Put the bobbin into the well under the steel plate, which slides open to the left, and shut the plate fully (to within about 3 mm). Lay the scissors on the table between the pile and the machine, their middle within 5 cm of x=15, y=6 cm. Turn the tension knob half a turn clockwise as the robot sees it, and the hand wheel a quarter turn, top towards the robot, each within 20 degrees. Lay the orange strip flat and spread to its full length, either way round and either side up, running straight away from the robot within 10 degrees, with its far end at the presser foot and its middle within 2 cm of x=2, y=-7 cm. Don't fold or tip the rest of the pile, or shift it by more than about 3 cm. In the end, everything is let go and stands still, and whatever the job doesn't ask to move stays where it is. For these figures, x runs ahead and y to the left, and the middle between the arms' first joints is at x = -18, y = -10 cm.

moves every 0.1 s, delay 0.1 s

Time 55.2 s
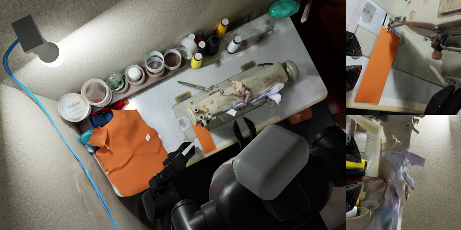C585 R577788270455460580589489544033e647753217 L527805244553565554572499431011e516736130

L482504534496493504500
L490501522499496503500e489513515
L491501520499496503500e488511514
L490505518497496503500
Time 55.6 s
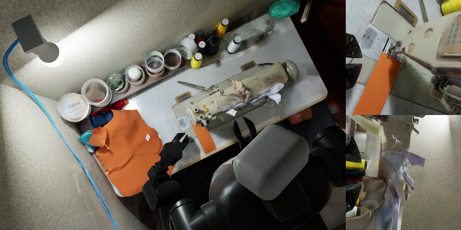C585 R577788270455460580589489544033e647753217 L520808254544571555579499438006e514744138

L490502521498497503500
L492503517498497502500
L493503514498497502500
L496502508
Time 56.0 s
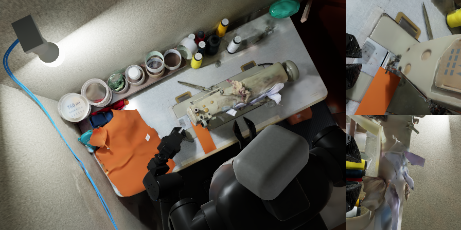C585 R577788270455460580589489544033e647753217 L516809261539574554581500442006e511748144

L497501506499499500495
L496502505499499501495
L495502506499499501500
L497502505499499501500
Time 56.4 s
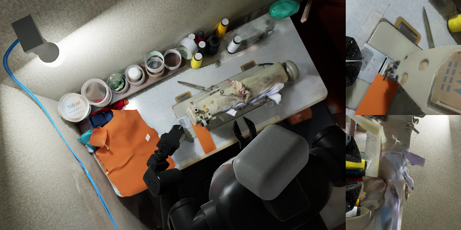C585 R577788270455460580589489544033e647753217 L515809263538575554582500443000e510750147

L496502505499498501500
L497501505e493502505
L496502505499499501500e491502505
L497502503
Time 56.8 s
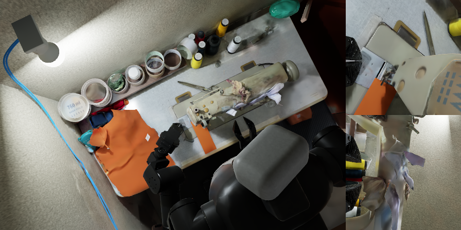C585 R577788270455460580589489544033e647753217 L514810265537576554583500444000e509751149

L498501502
L498501500
L498501499
L498501499
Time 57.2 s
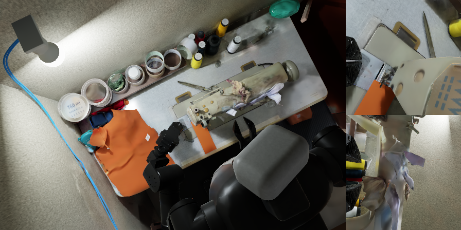C585 R577788270455460580589489544033e647753217 L514810266536576554583500444000e508751150

L498501499
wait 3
L502505503
L504510506
L507512509
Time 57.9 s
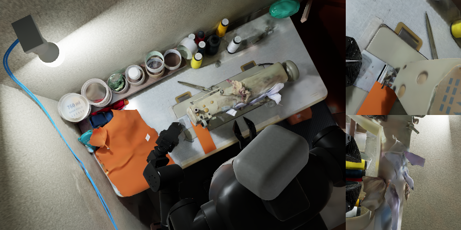C585 R577788270455460580589489544033e647753217 L514812266536577553583500444000e508752151

L507512509
L505510506
L502508504
L501505502
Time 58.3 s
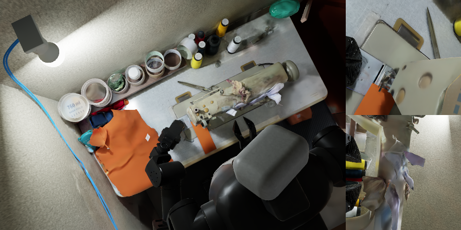C585 R577788270455460580589489544033e647753217 L516816269536576554583500444000e509753153

L501504499
L503504499
L506504500
L508504501
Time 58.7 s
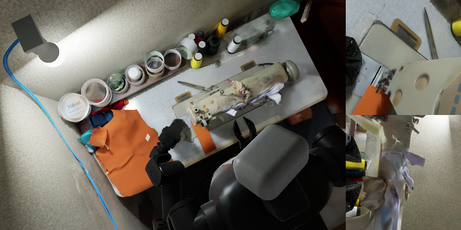C585 R577788270455460580589489544033e647753217 L516816270536576554583501444000e509753154

L509504501e496500502
L506504500e495500501
L504504497
L499497499499502499506
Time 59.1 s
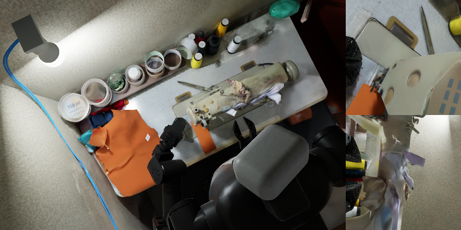C585 R577788270455460580589489544033e647753217 L518816272535576555583501444000e507754155

L495490501499504499506
L483483510499510500510
L476480518500515501509
L478487515501510502507
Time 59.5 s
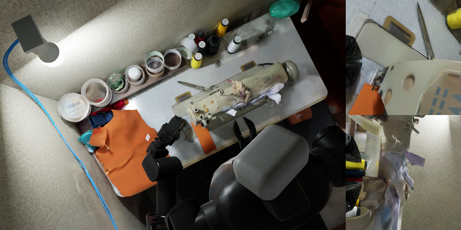C585 R577788270455460580589489544033e647753217 L515812273542577548576498436005e501754159

L486491515501510502508
L491491517500515501507
L488490523500518502509
L491492524499518502506
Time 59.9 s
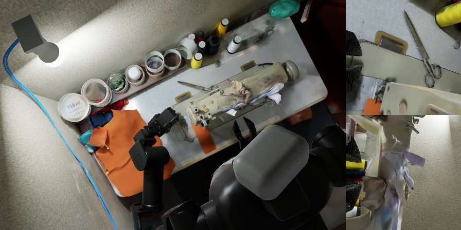C585 R577788270455460580589489544033e647753217 L509807280550578538560500420015e488752172

L496494524499518503507
L498494523500518503505
L503496522499518503507
L506496522499517503506
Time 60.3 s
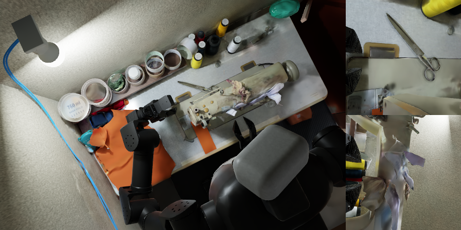C585 R577788270455460580589489544033e647753217 L508806287555580525541500409022e480750186

L514497522500518504506
L518498521500518504500
L525499520500518504500
L528499519500517505500
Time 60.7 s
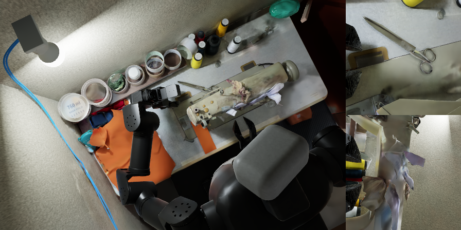C585 R577788270455460580589489544033e647753217 L514805296554584509514501401028e479747204

L533500518500518505500
L532500517500517505500e507487540
L521500511500511503500e502488527
L516500509500509503505
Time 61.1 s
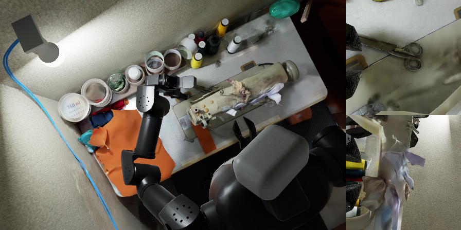C585 R577788270455460580589489544033e647753217 L525805302550587498494501400028e482744217

L517501509500509503505
L519499509500509503500
L514499507500507502500e502488518
L510499505500505501500e497489513
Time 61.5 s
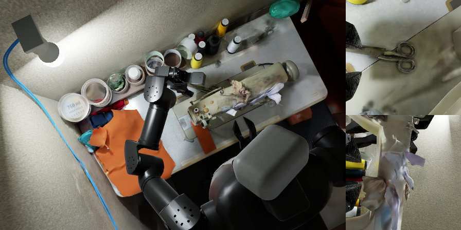C585 R577788270455460580589489544033e647753217 L531806305546588493483501401033e485741225

L506500504500504502500
L507500503500504501500
L508499503501504501500
L506500503500503501500
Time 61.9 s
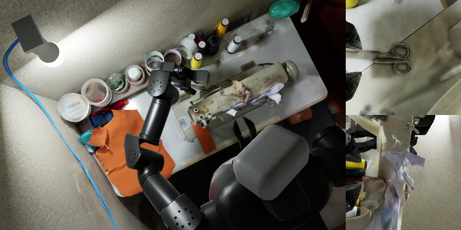C585 R577788270455460580589489544033e647753217 L534806307544589490478500403033e485737229

L506500503500503500500e498490510
L507499503500503500500e497489510
L503500502500504502500
L503500501
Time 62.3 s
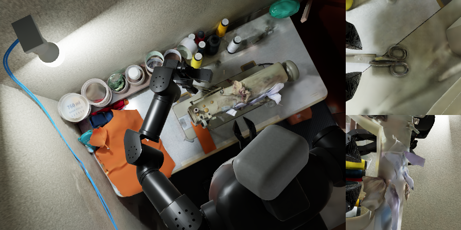C585 R577788270455460580589489544033e647753217 L535806308543590489475500403033e485735232

L503499500
hold
L502499500
hold
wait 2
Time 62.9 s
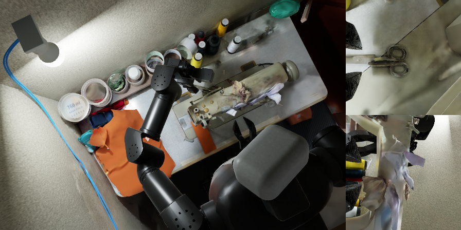C585 R577788270455460580589489544033e647753217 L536806308542590488473500404033e486734233

hold
L504507499
L507515499
L508520498
L507520497
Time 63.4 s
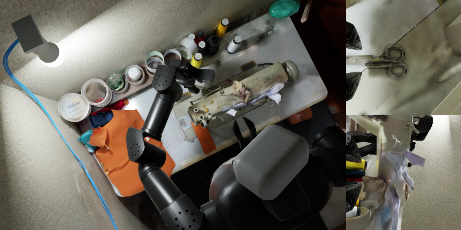C585 R577788270455460580589489544033e647753217 L538810308543590488473500404033e487735233

L506517498
L505514498
L502508499500500500466e500497502
L500504499500500500466e497497502
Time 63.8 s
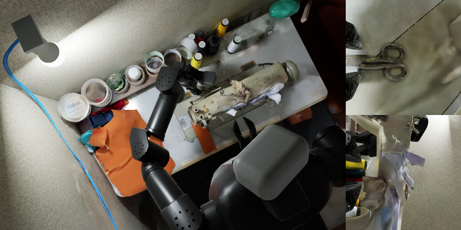C585 R577788270455460580589489544033e647753217 L541815307543590488473500404028e490736234

L497501501500500501476
L498501500500500501479
L498501500500500501479
L498501500500500501479
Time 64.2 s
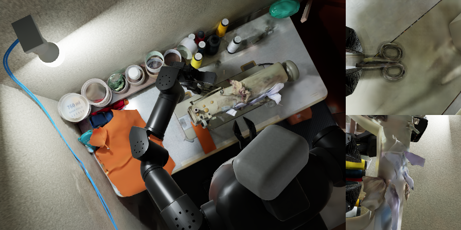C585 R577788270455460580589489544033e647753217 L541815307543590488472500404021e489735234

L498494500
L497488500
L498483502
L498482503
L500488502
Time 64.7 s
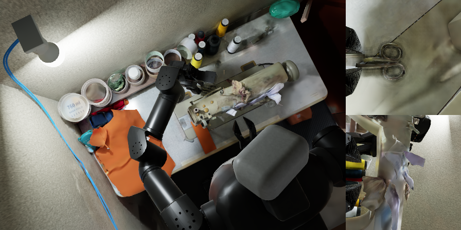C585 R577788270455460580589489544033e647753217 L539811307541590487472499404021e487735234

L501495502
L501498501
L501498501
L502498501
L502498501
L501498501
hold
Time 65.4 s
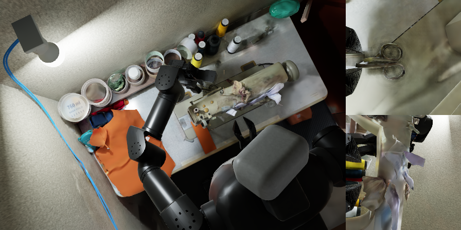C585 R577788270455460580589489544033e647753217 L539810307542590488472500404021e487734234

hold
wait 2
L494499499500493500490
L488499498500487500490
L482500496500484500490
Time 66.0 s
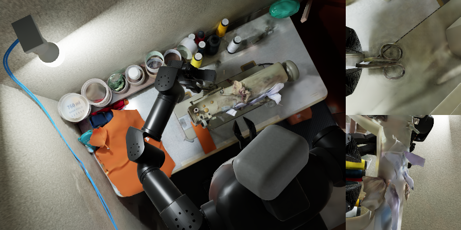C585 R577788270455460580589489544033e647753217 L537809307543590491481499402021e484735231

L481500496501482500490
L481500495501482500490
L481500494500482500490
L481500493500482500490
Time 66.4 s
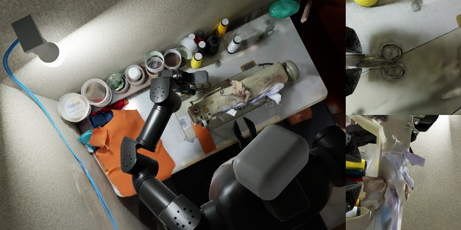C585 R577788270455460580589489544033e647753217 L530809306544590503507500400021e479739221

L481499492501482500490
L481500490500482500490
L480500489500482500490
L480499488500482500490
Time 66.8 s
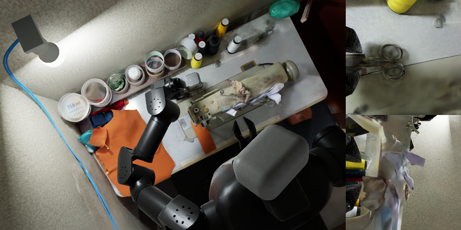C585 R577788270455460580589489544033e647753217 L523808303542590513530500405021e477742213

L480499486500482500490
L481500485501482500490
L481500484501482500490
L482501484500482500490
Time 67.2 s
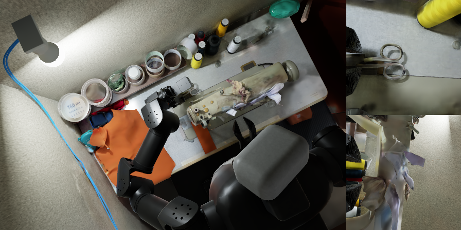C585 R577788270455460580589489544033e647753217 L514808297537590525556500417021e477746202

L483500485500482501490
L485501484500481501490
L487501484500481500490
L489502484500482499490
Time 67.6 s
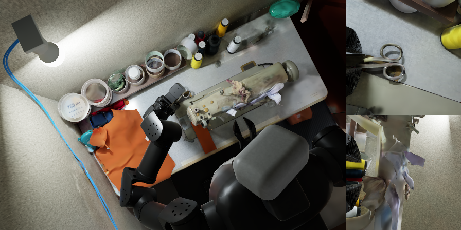C585 R577788270455460580589489544033e647753217 L507809291528590533577500436021e480750194

L490502485500482500490
L491502484500482500490
L493502484501482499490e530515482
L492503484500481499490e533514483
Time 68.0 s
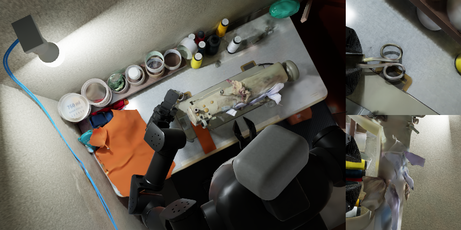C585 R577788270455460580589489544033e647753217 L502809285518590540590501457021e489754187

L495504482500481499490
L494504484500482500490
L496507483500483499490
L501514487499487498490
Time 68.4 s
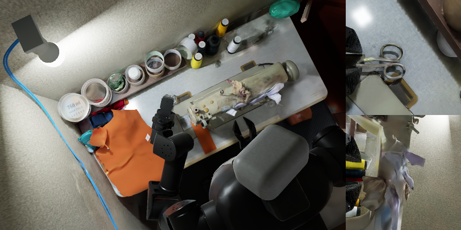C585 R577788270455460580589489544033e647753217 L499811279507590544598501482021e504759181

L498516490499491499490
L498510495500496500514e522502495
L499505497500499500512e513501497
L501502499500500500510
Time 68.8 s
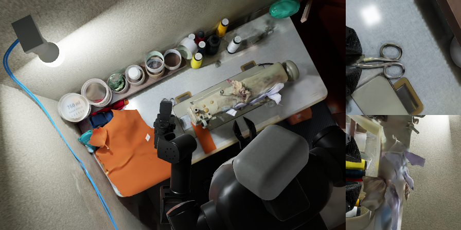C585 R577788270455460580589489544033e647753217 L499815277505590544599500489028e513761179

L499501498
hold
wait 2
L499490501502501500500
L498480502505502499500
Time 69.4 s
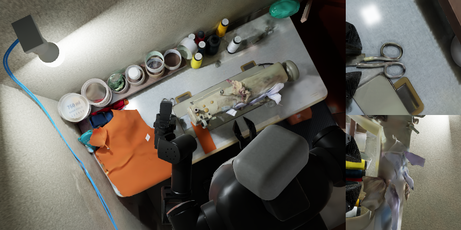C585 R577788270455460580589489544033e647753217 L499814277505589545599500488032e514760177

L493471499510504499500
L490466494513506498500
L488471491511504498500
L488477491508503499500
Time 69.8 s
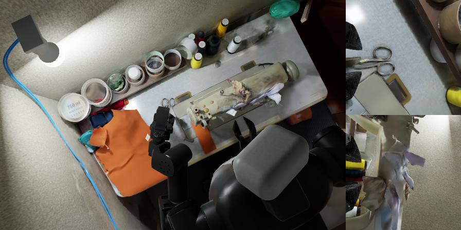C585 R577788270455460580589489544033e647753217 L496801276511581557598500481032e514759170

L494489495504502499500
L496497497
hold
hold
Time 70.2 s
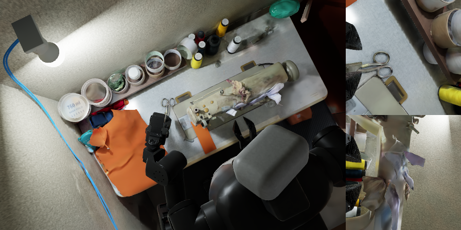C585 R577788270455460580589489544033e647753217 L494799274512579560598500480032e514758165

hold
hold
hold
hold
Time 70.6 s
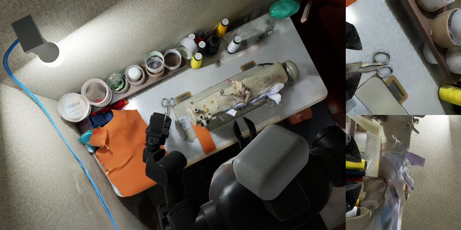C585 R577788270455460580589489544033e647753217 L494799275513579560598500480032e514758165

hold
hold
hold
hold
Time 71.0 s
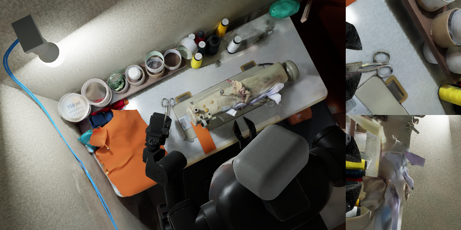C585 R577788270455460580589489544033e647753217 L494799275513579560598500480032e514758165

hold
hold
hold
hold
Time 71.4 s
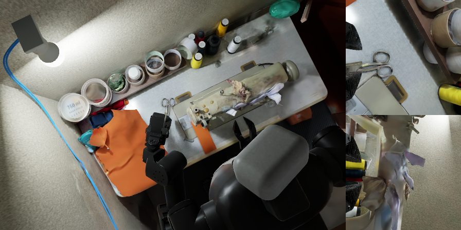C585 R577788270455460580589489544033e647753217 L494799275513579560598500480032e514758165

done
